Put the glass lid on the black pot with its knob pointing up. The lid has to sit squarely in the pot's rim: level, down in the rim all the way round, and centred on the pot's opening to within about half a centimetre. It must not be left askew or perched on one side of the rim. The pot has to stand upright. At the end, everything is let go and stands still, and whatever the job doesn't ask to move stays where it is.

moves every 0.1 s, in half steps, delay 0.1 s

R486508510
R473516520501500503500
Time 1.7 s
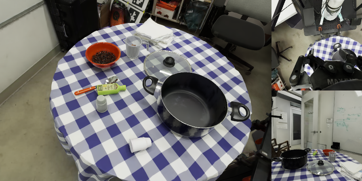C553 R631542339522597491429510430083e692469253

R441532543
R412546562503500507500
R385560578502500508500
R368568591502502508500
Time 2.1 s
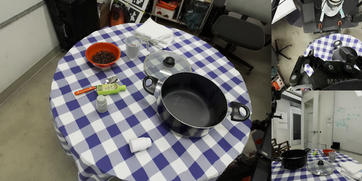C553 R624548346519598494430509429083e687467259

R359572597502504508500
R355576599500504507500
R354578601500504507500
R354580601501504510500
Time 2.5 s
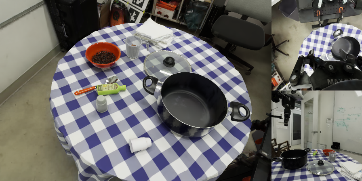C553 R606559358515599495430507429083e673464273

R355584602501504510500
R357586600501504510500
R360590598502504508500
R360594598503504509500
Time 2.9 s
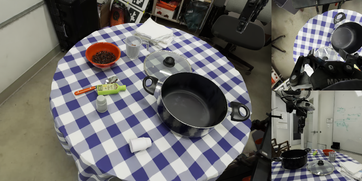C553 R588572371511599496429505429083e657467289

R363600594502502511500
R365606594502502511500
R370614590502504511500
R376620589502504511500
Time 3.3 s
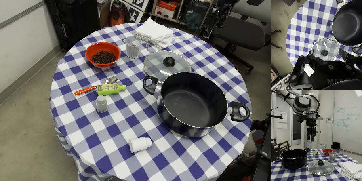C553 R573586382507600498429503429083e645473302

R387628579502504511500
R396634573502502511500
R417626558502502508500
R435616546502502508500
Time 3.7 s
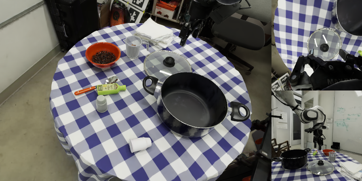C553 R560605391503600499429502429083e632485313

R452586533501504506500
R463560524501504506500
R472528518501504506500
R475506513501504506500
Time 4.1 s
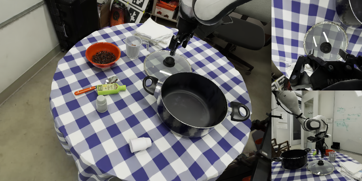C553 R556621395503600500429501429083e626495320

R479496510501504506500
R480492509
R484494506
R484496506
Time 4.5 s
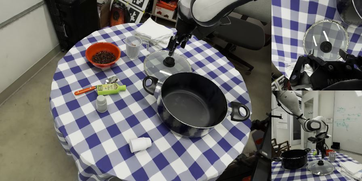C553 R555620395502600500429501429083e625496320

R487498506
R491500503
R493502503
hold
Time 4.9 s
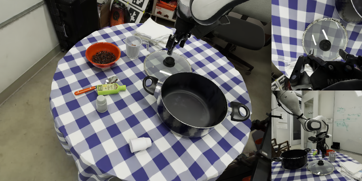C553 R553620396500600500428500430083e625496321

hold
hold
hold
hold
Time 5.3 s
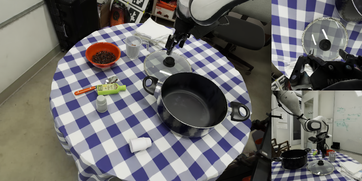C553 R553620396500600500428500430083e624497321

hold
R498518499
R495536497
R492556497
R492570497
R493562500
R493548503
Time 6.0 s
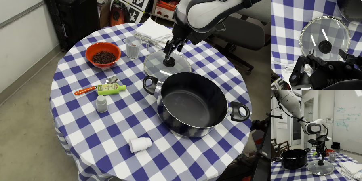C553 R552629395500600500428500430083e623500322

R495526504
R495510504
R496500502
R497498501
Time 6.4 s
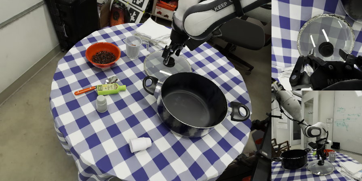C553 R552632396500600500428500430083e622503324

hold
hold
hold
R500498500500500500460
R500498500500500500460
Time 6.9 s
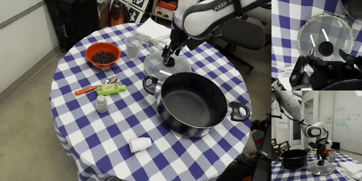C553 R551632396500600500428500431081e622503324

R500500500500500500460
R501500498500500500460
R501500498500500500460
R503500499501500498460
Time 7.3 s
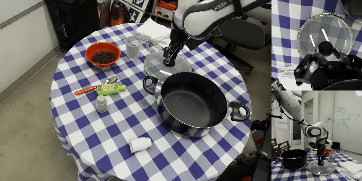C553 R551632396500600500428500430049e622503324

R503500502501500498460
R503500502501500498460
R503500502501500498460
R502500501
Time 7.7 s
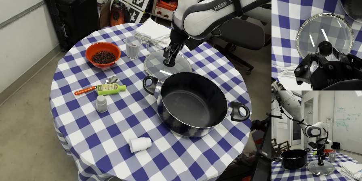C553 R551632396500600500428500431047e622503324

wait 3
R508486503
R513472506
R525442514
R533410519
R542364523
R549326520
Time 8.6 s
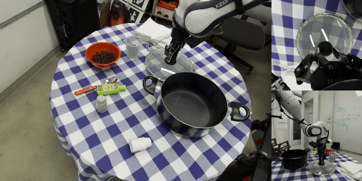C553 R553627399500600501427501432047e623500322

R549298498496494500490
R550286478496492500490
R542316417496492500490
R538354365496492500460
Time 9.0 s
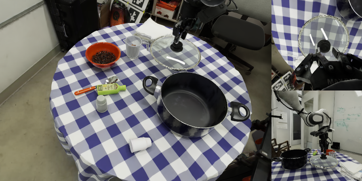C553 R556600402499600502426501433035e630489316

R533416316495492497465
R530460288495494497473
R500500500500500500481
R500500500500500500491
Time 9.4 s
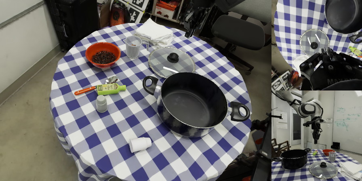C553 R556589379500600499428499431000e637478306

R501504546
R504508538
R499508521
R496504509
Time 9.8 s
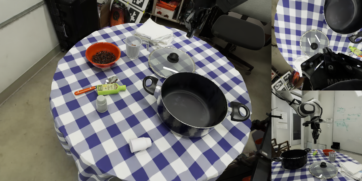C553 R557590384499600500426500433000e637478306

R496500507
R497498505
R498500503
hold
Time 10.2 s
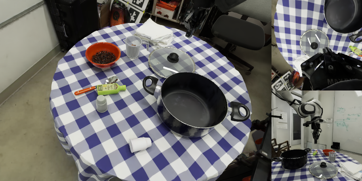C553 R556590384499600500426500433000e637478307

hold
hold
hold
hold
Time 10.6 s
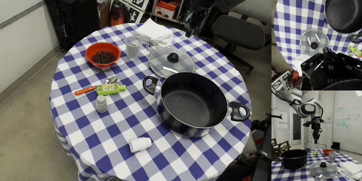C553 R556590385499600500427500431000e637479307

hold
hold
R501508513500500500540
R501518524500500500540
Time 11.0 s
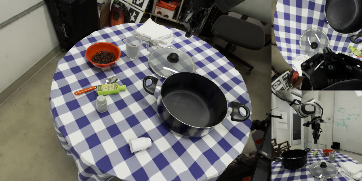C553 R556590385499600500427500431002e636479308

R501540550500500500540
R499560571500498500540
R497582586500498500540
R493598596500498500540
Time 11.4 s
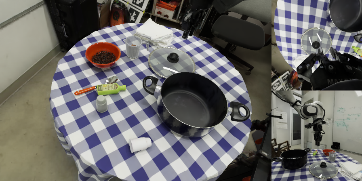C553 R558596392500600499428500431039e634484313

R488614588502498501540
R485622578502498501535
R484620558502498501525
R483616544502498501516
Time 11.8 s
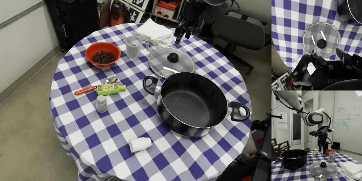C553 R559613402501600498429500430076e629494322

R485600531503498502507
R488588523
R489570517
R491558513
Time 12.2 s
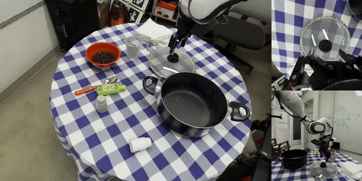C553 R558628404501600498429500429083e625503327

R491540513
R492528512
R493516510
R493506510
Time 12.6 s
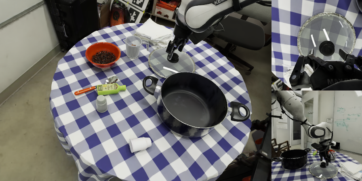C553 R557634405501600498429500429083e624506328

R495502508
R496500509
R497500508
R497500508
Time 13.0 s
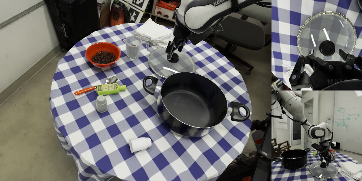C553 R557634405501600499430500429083e624507329

R498500506
R500502504
hold
hold
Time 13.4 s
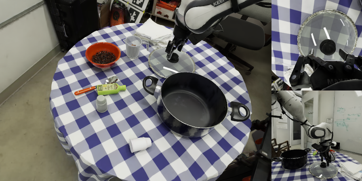C553 R557634406500600500429500429083e624507329

hold
R498498496
R498498496
R498498496
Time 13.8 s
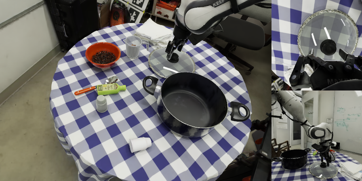C553 R557634406500600500430500429083e623507329

hold
hold
hold
hold
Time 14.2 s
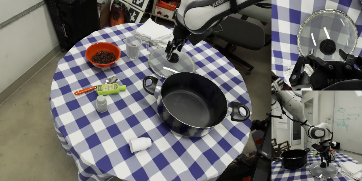C553 R556634406500600500429500429083e623507328

R502496494
R503492488
R504490483
R506490480
R508490481
R509490482
R510490485
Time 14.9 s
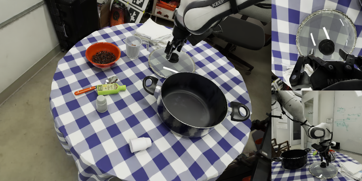C553 R556634405500600500430500429083e623507328

R511490486
R509490489
R505492492
R503494495
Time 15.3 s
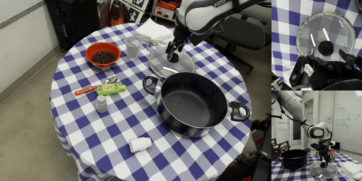C553 R557633404500600500430500429083e623505327

hold
hold
R497504501
R496504502
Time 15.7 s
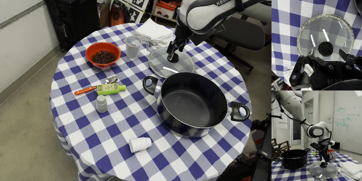C553 R558632403500600500430500429083e624504327

R496504502
R496504502
R496504502
R496502502
R496504502
R498502503
R498502503
R498502503
R497506505500500500492
R494510506500500500492
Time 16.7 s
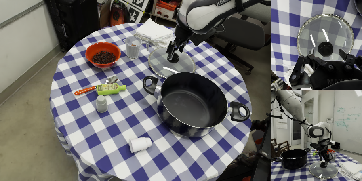C553 R557632403500600500429500429082e624504327

R494508506500500500460
R494506506500500500460
R494504506500500500460
R494502506500500500460
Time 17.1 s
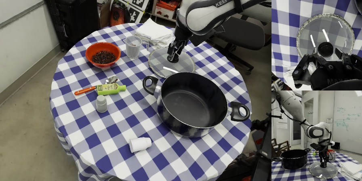C553 R557633403500600500429500429052e624505327

R494502506500498500460
R497502505500500500460
R497502505500500500460
R498502503500500500460
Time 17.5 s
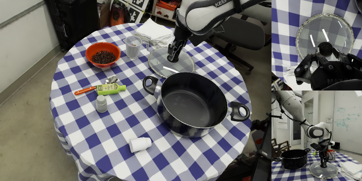C553 R557633404500600500429500429047e623505327

hold
hold
hold
hold
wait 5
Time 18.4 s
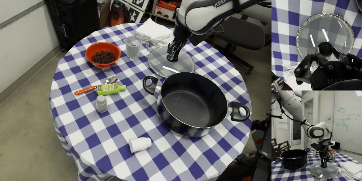C553 R556633404500600500429500429047e624505327

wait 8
R504490498
R507476497
R510450495
R515424495
R520386491
R521348490
R522312476
R522292462
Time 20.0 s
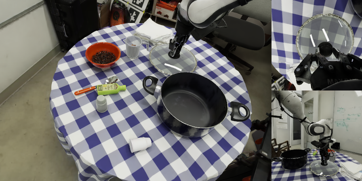C553 R557625405500600499429500430047e625501326

R524300423
R524318389
R526360350
R527396322
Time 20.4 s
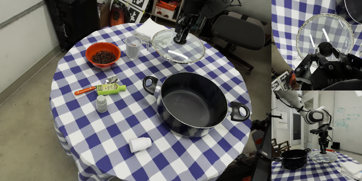C553 R556600397499600499429499430047e632488316

R531430308
R536452304
R539466311507498500490
R539474318508498503490
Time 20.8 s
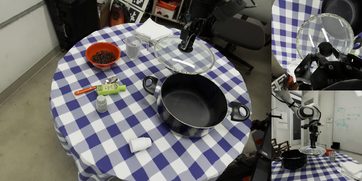C553 R556596371502600496429499429047e637477304

R541480326509500504490
R540482335509500504490
R537482357509500504490
R536482378510500507490
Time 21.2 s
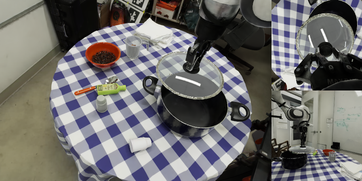C553 R557598349503600496430499429047e642472295

R533478409510500507490
R531476434510500507490
R527472462510500507490
R524470482509500508490
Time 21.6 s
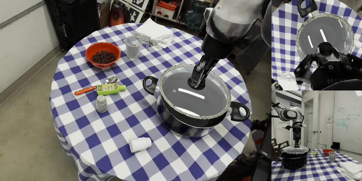C553 R559599334504600496430500429047e645469290

R519470493507500507490
R517470496507500507490
R517470496507500507490
R517470496507500507490
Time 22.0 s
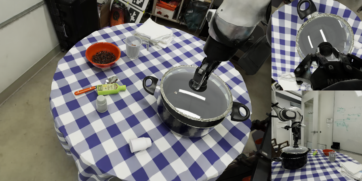C553 R560599334503600497430500429047e647468288

R517472496507500507490
R513474499507500504490
R507478500
R502486501
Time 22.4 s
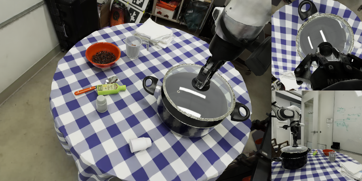C553 R562596333501600500429500429047e650467286

R497494501
R496502502
R495506504
R495506504
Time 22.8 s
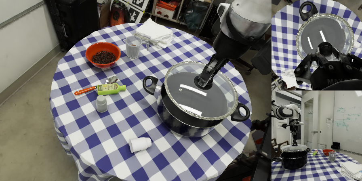C553 R562595333500600501430501429047e652467285

R495506504
R493506503
R494506501
R494506501
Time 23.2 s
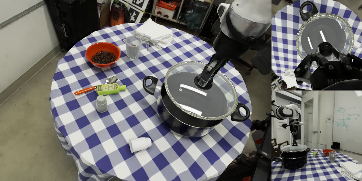C553 R562595333500600501429501429047e651467285

R493504503
R493500503
R493498503
R496496502
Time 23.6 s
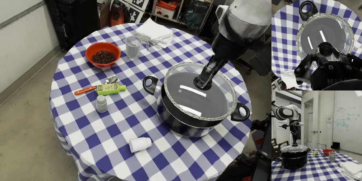C553 R562596333500600500430501429047e651467285

hold
hold
hold
hold
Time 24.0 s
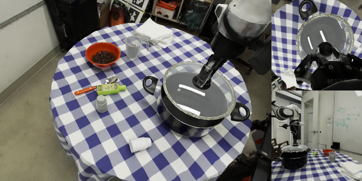C553 R561596333500600501430500429047e650467286

hold
R504516498
R507532497
R507548497
R504560498
R503560499
R504556498
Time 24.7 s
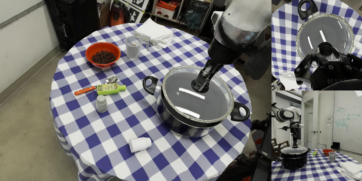C553 R562602333502600500430501429047e647468288

R504542498
R504530498
R504516498
R504508498
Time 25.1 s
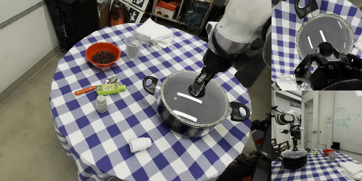C553 R561608333502600500430501429047e644470290

R506504499
R507502497
R507502497
R505502496
R507502497
